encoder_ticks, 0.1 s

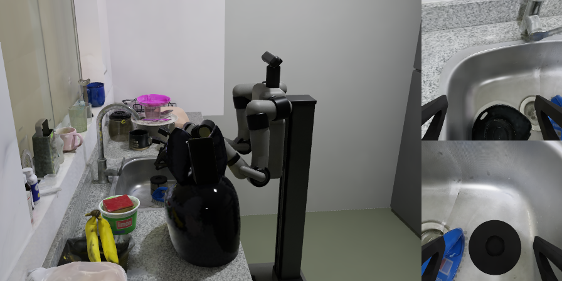R joints 12 -2 -10 -128 1 75 11, 549 -132 13, 68 0 -74, 0 -100 0, 89. L joints 4 15 6 -149 30 84 10, 532 179 167, 81 -14 -57, -18 -98 0, 89. Torso joints 652. Base. Camera 482 1761 821, -10 -93 -34, -99 10 0
2185,2025,1939,594,2062,2899,2176,89,2099,2221,2117,350,2395,3008,2162,89,652,0,0,2048

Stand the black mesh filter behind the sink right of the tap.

2191,2021,1945,615,2062,2884,2176,89,2099,2221,2117,350,2395,3008,2162,89,652,0,0,2048
